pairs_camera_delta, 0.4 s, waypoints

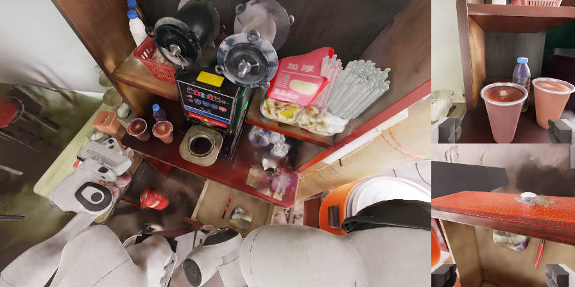R 62 373 708, 44 12 89, -87 -18 46, 78. L -418 8 749, 41 -69 59, 91 38 -18, 77. Camera 991, 0 -42 -91

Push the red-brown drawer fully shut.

R: position x=+0 y=+36 z=-19 rotation rx=+4.1 ry=-7.1 rz=+2.4 grip=-1 | L: position x=+0 y=+0 z=+0 rotation rx=+0.0 ry=+0.1 rz=+0.0 grip=+1
